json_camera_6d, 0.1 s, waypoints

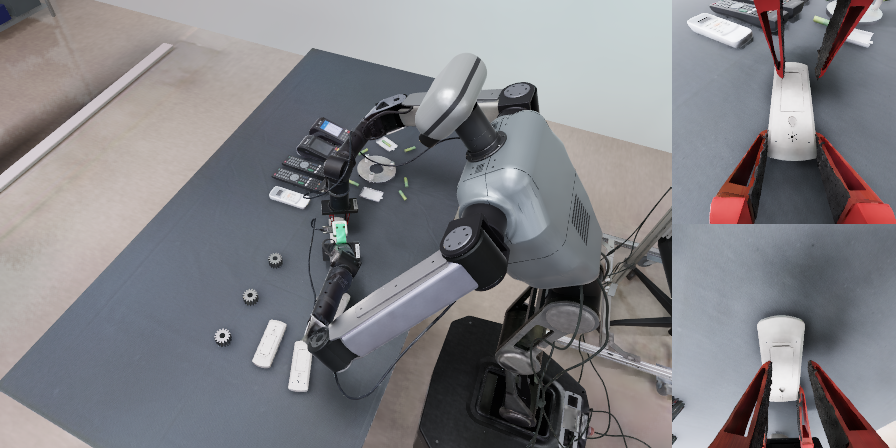R 12 -3 1471, 3 65 76, 100 -8 4, 33. L 10 69 1449, -7 -17 98, 100 -6 6, 49. Camera 1167, 0 -64 -76
{"right": {"position": [0.012, -0.003, 1.471], "rotation": [-0.087, -0.753, 0.652, 0.996, -0.083, 0.036], "gripper": 0.033}, "left": {"position": [0.010, 0.069, 1.449], "rotation": [-0.050, -0.983, -0.178, 0.996, -0.061, 0.059], "gripper": 0.049}}

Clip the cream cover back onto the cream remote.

{"right": {"position": [0.004, -0.011, 1.468], "rotation": [-0.078, -0.763, 0.642, 0.997, -0.056, 0.055], "gripper": 0.034}, "left": {"position": [0.009, 0.072, 1.449], "rotation": [-0.055, -0.984, -0.171, 0.996, -0.067, 0.063], "gripper": 0.005}}
